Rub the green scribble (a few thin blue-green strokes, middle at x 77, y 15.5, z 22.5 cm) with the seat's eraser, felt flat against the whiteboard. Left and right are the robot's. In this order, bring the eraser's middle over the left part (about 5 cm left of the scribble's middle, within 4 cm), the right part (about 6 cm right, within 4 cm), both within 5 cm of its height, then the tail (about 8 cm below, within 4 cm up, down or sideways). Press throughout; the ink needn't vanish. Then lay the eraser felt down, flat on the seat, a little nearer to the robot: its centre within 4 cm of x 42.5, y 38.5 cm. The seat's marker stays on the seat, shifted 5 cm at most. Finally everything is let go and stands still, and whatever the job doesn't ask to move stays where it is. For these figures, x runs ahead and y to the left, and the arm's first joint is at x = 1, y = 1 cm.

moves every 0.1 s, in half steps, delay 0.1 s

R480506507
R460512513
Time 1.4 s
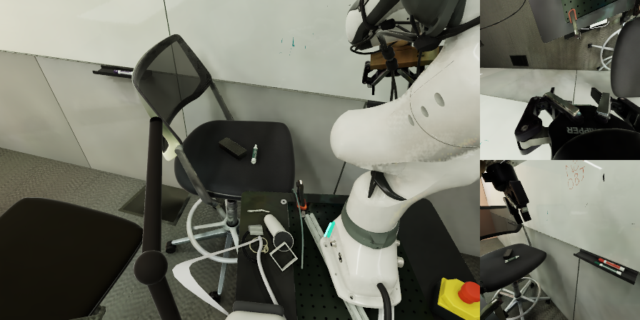C542 R606603434530595510409526533085e556504318

R434520521499496502500
R414528528499494502500
R407530531498492503500
R405532535498488503500
R405532535499486506500
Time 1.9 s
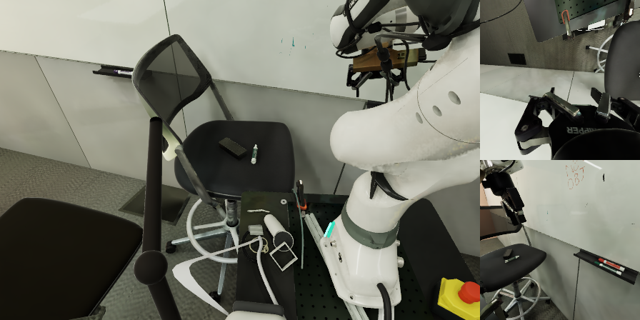C542 R595606437530595510408526528085e557503320

R406532537498482508500
R428522532499488506500
R427522533496484507500
R420524537496482507500
R409528539495478509500
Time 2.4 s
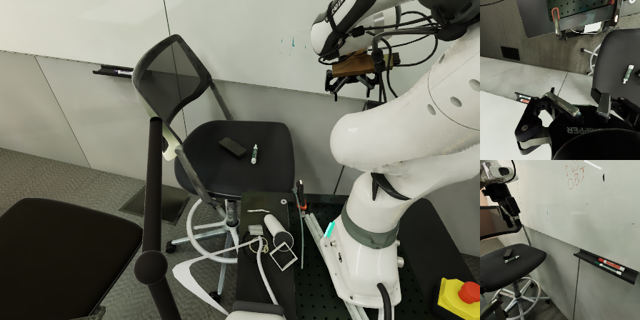C542 R579612442527596511404525516085e560501326

R424524534496480507500
R424526534493478508500
R421528535493476508500
R410530538492472509500
R425524532495478509500
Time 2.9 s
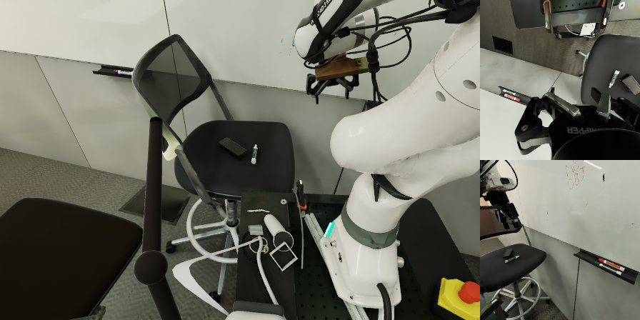C542 R567617446523597511403523504085e561499333

R424528534493476508500
R421530535493474508500
R412534539492472509500
R425528532495478509500
R424530534493476508500
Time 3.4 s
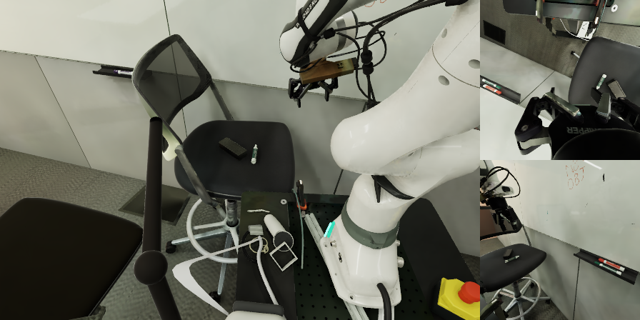C542 R552622451518598510403519487085e562498344

R421532535493474508500
R410536538492472509500
R425530532493476508500
R422534533493476508500
R421536535492474509500
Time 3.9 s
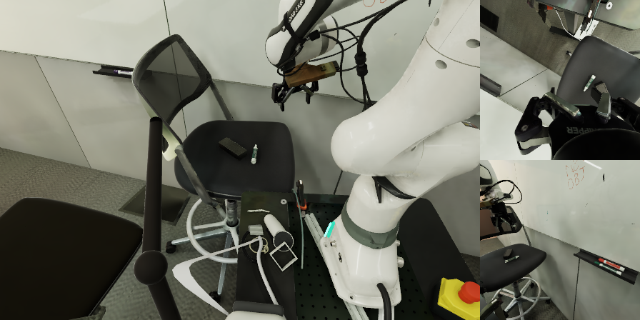C542 R541628454514599509405516475085e562499354

R412540539492472509500
R427534533495476509500
R426538535493476508500
R424542534493474508500
R418546537493470508500
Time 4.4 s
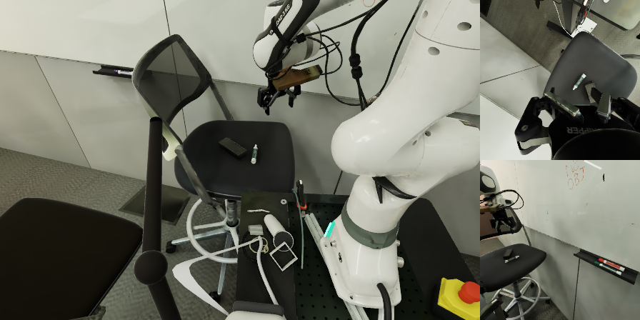C542 R528634458509599507409511461085e560501366

R431538534497476505500
R430542535497474505500
R429546537495472504500
R421550539494470506500
R433542535495476504500
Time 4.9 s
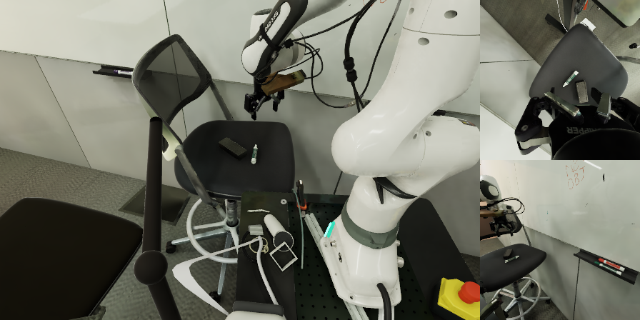C542 R515641462505600504415507448085e559505378

R433548535497476505500
R432552536497476505500
R425558537496474507500
R438548533497480505500
R438556533498484503500
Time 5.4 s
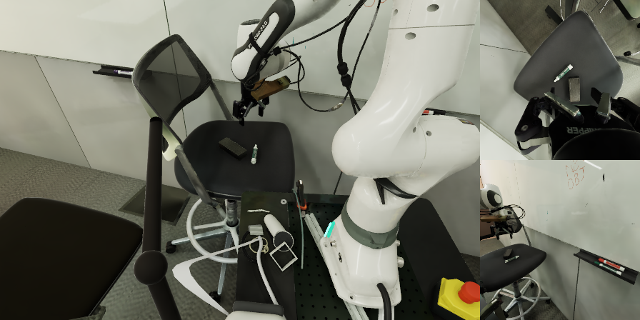C542 R504650466502600501423503437085e556512389

R437562535498486503500
R432570536500486504500
R446558533501488503500
R453562533502492501500
R461562530
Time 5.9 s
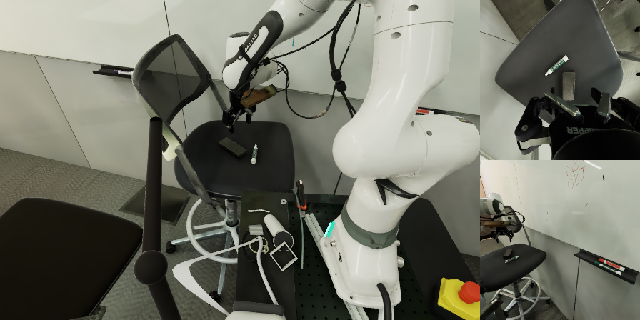C542 R493661468500600499428499431085e553521400

R466558531
R468554527
R473546526
R480538523
R485530521
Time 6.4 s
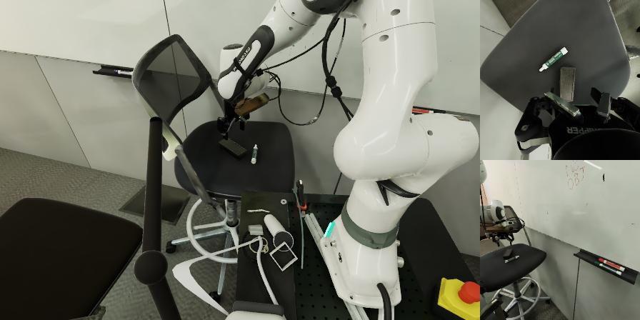C542 R488671471500600498430498429085e549529406

R489526519
R492522518
R492520518
R493520517
R493518517
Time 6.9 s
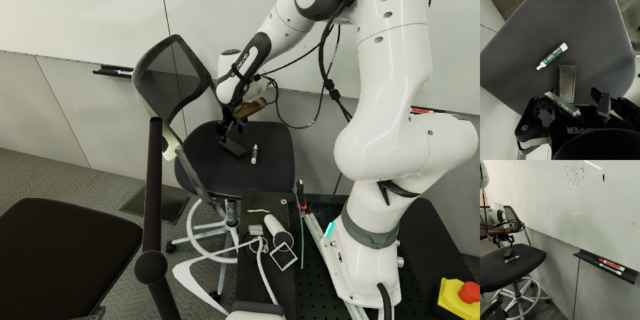C542 R486675472500600498429498429085e547532409

R494514515
R496510514
R497504512
R499502513
R499502513
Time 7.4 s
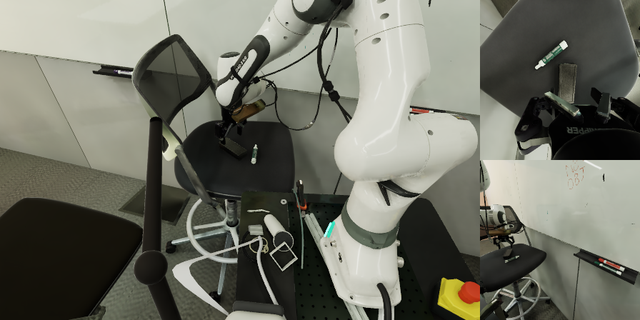C542 R485677472499600498429498429085e546534409

R499502513
R499502509
R499502506
hold
hold
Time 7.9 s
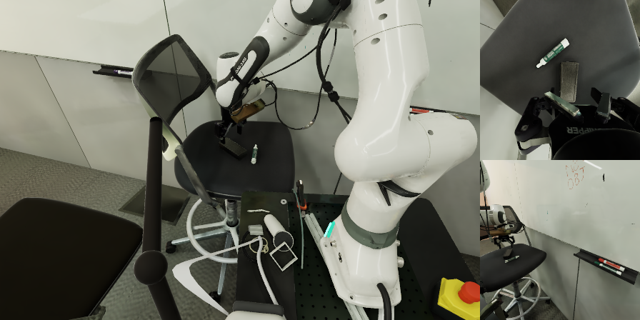C542 R485677473500600500429500430085e546534410

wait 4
R503516502
R506534506
R506548506
R502554504
R498550503
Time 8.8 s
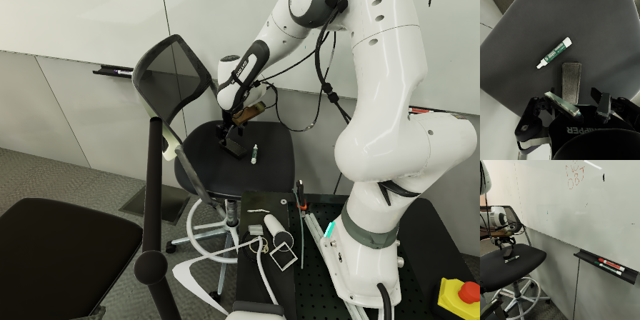C542 R486681474500600500429500430085e545536411

R496540502
R495530504
R495518504
R497514505
R498514503
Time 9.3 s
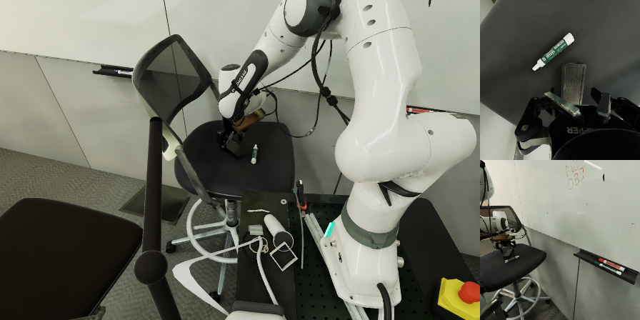C542 R486688474500600500429500430084e544541413

R499516502
R499520502
R499516502
R499510502
R499504502
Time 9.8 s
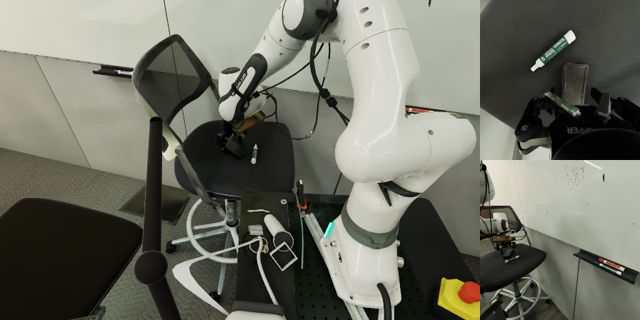C542 R486690474500600500429500430084e543543414

hold
hold
R499500502500500500460
R500500500500500500460
R500500500500500500460
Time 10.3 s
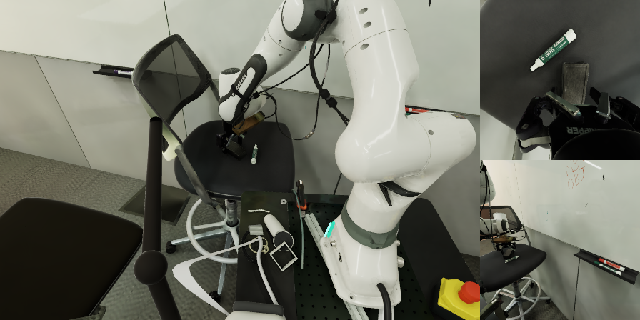C542 R486691474500600500429500430076e543544414

R500500500500500500460
R500500500500500500460
R500500500500500500460
R501500498500500500460
R501500498500500500460
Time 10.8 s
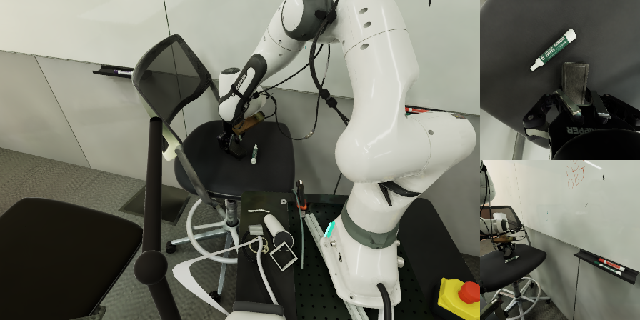C542 R486691475500600500429500430050e543543414

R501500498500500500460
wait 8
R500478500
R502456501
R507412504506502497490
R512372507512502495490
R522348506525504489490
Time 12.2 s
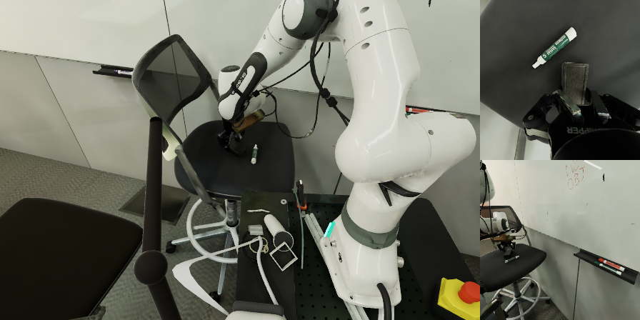C542 R486687476500600502429501430050e543541413

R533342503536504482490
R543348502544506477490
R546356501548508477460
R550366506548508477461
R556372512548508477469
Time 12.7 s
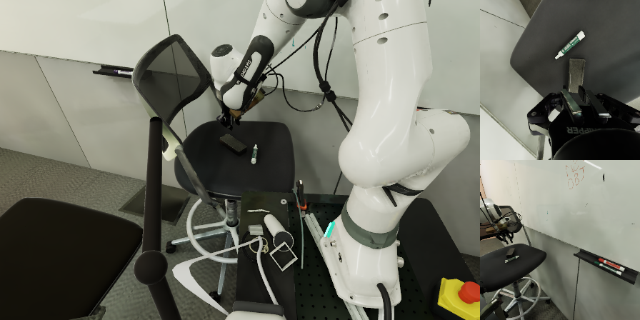C542 R489663482511596527428526435029e540525400

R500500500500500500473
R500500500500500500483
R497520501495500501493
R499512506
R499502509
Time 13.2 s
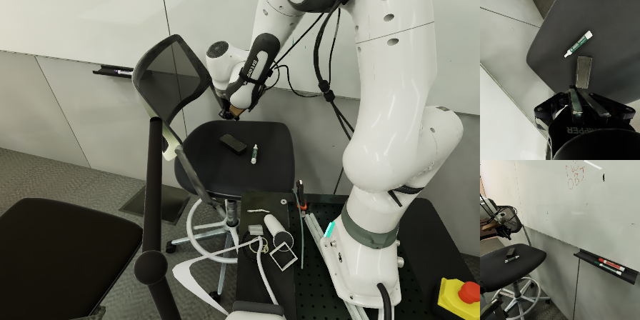C542 R491656483515592537428536440000e538520393

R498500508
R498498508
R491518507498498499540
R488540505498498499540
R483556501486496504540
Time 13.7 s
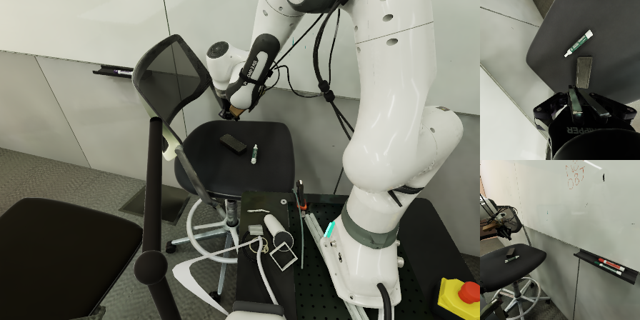C542 R491657483515592537429536440013e538522394

R479568499474496508540
R479566499461496514540
R480560502452494518540
R490540506464494514540
R491534504465494512536
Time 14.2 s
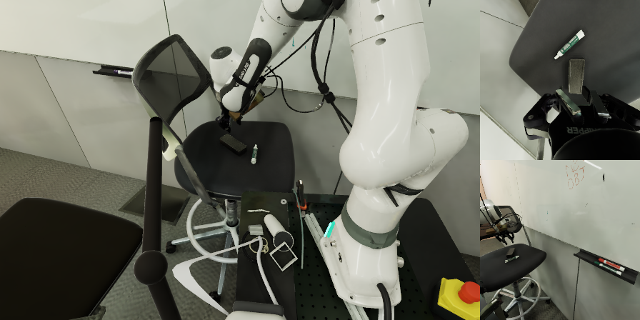C542 R488667482508597522427521435053e539527401

R489530496465494512527
R486526489464494509518
R486522492472496509508
R487520495480496507500
R489520491484496504500
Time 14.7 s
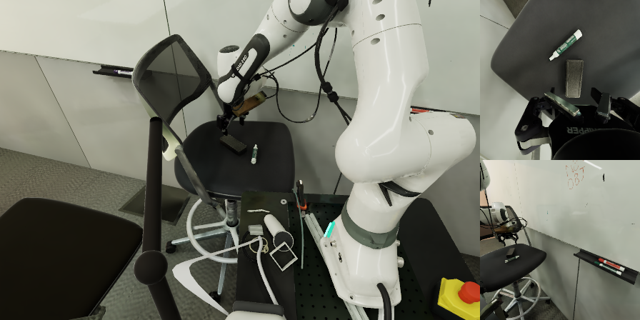C542 R488673483502600507428507431084e545534409

R490520489485496502500
R490518489485496502500
R492512490486498504500
R493504491488498505500
R496500491489498503500
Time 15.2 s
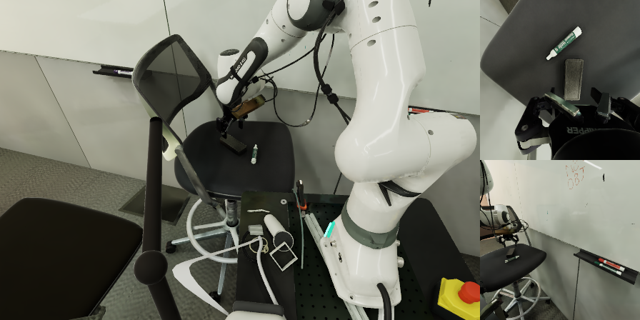C542 R487677483501600504428503431084e545537411

R496496491492496502500
R496494491492496502500
R497494489492496502500
R498494492492498502500
R500496496
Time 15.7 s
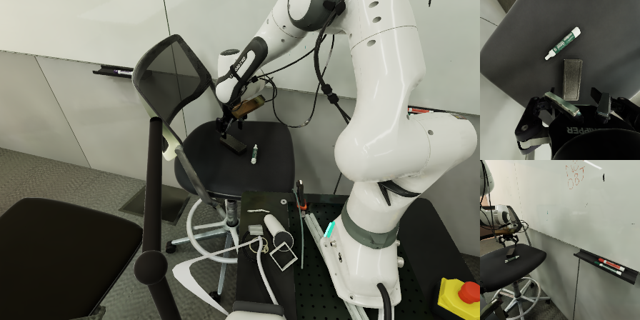C542 R486677482500600501428501430084e545538412

hold
hold
hold
hold
hold
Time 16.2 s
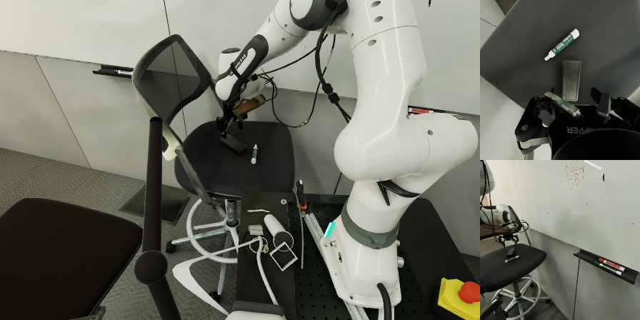C542 R486677482500600499429499430084e546538412

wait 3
R501516494
R503534488
R502550489
R500556493
R499552502
R498544508507500500500
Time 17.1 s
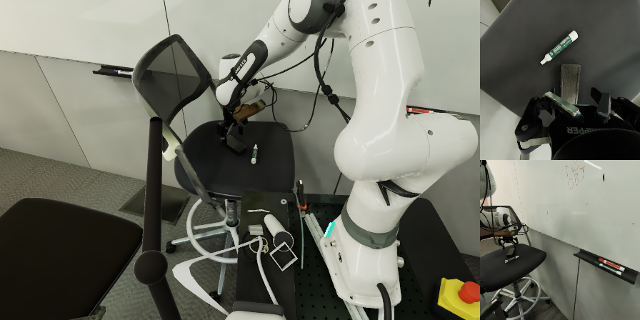C542 R487682479500600496429497430084e546541414

R499536513510500499500
R498524515510498499500
R498520515510498499500
R498518515510498499500
R501522514508500498500
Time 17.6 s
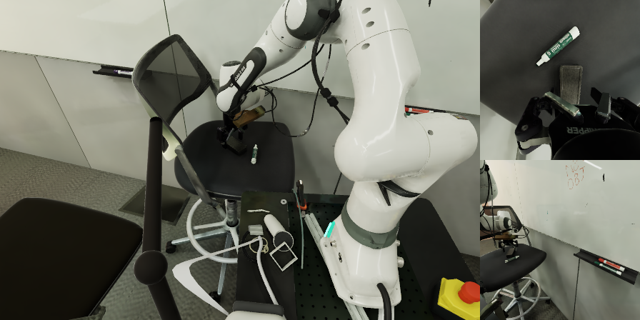C542 R486688478499600496429497430084e545544416

R501524514508500498500
R501522514508500498500
R501518514510500499500
R501512514510498499500
R501508514510498499500
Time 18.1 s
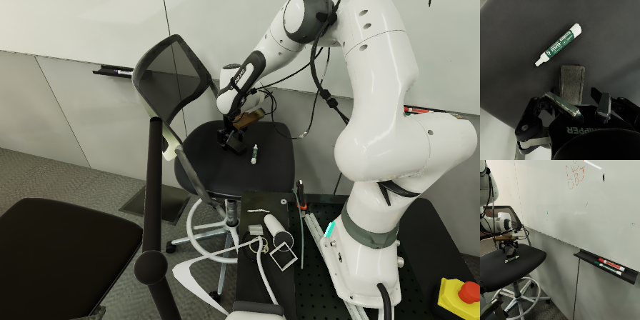C542 R486690478499600496428496430084e544546416

R501504514510498499500
R499504513508500498460
R500504512508500498460
R501504510508500498460
R500504504505502499460
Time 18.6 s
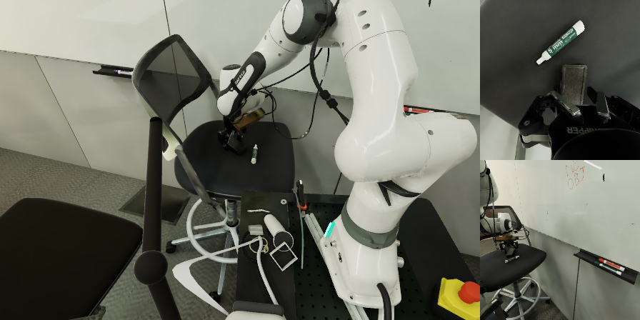C542 R486691480500600498429498429066e544546416

R500502500503502499460
R501500498501502498460
R501500498500502500460
R501500498500500500460
R501500498500500500460
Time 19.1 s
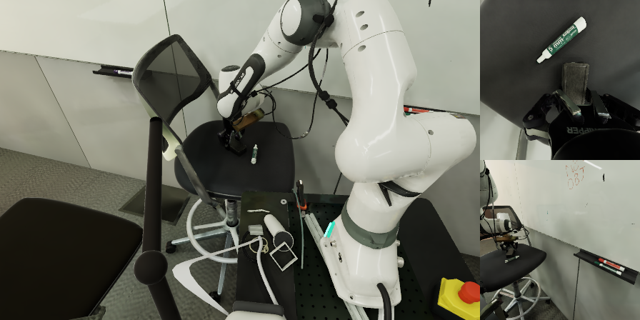C542 R486691480500600500429500430050e543546416

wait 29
R503478499
R503456499
R507412504506502497490
R510374511514502496490
R519352516528504491490
R525346517540506484490
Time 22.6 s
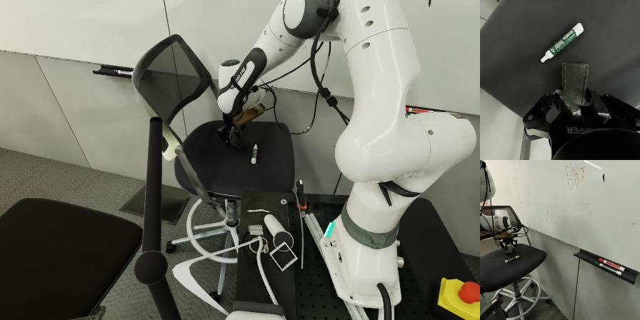C542 R487680482501600505429505430050e543539411

R530352516547508479490
R530362513549508480490
R532368517551508481490
R537374524551508481490
R542378532551508481490
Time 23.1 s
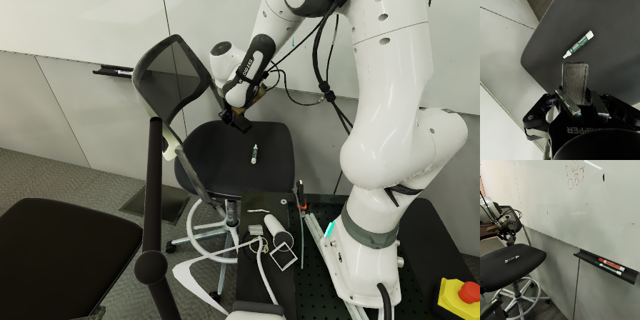C542 R493659485515593532429533437050e539523397

R543380537549508480490
R547384542550510478490
R551384547551510477490
R552386554553508478490
R552388557553508480490
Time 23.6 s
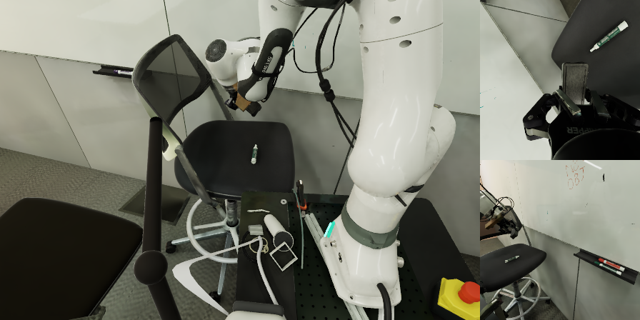C542 R502641492528576558433559455050e538515386

R554392562555506481490
R554396567556504484490
R552402570558502488490
R550404573559500491490
R547410577560498493490
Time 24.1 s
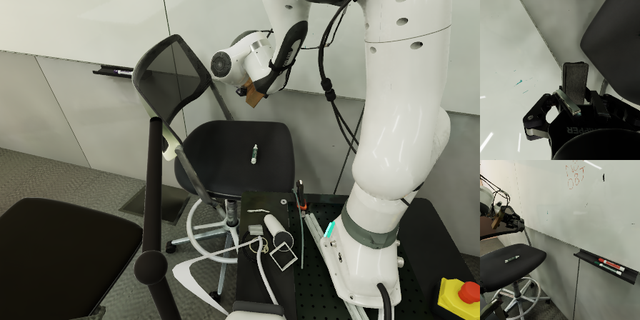C542 R513625503535550579439576478050e539512382

R545414580559496495490
R542422583558494500490
R537430587557492501490
R520450568544494500490
R516460575538494502490
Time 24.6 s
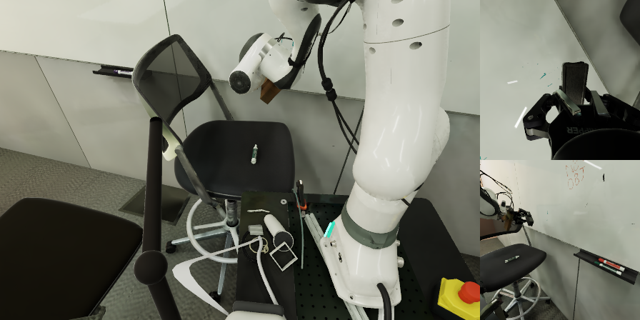C542 R524613515533521592440580503050e539513383

R515462581537492501490
R517460589537492501490
R517466594528494500490
R510474589521496501490
R502476583514498499490
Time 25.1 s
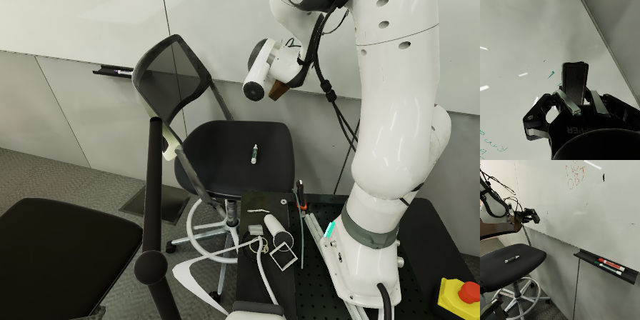C542 R531608524529506596438577514050e538516387

R496480574513498498490
R492484565510498499490
R489488554507498500490
R488490548505498499490
R488490548
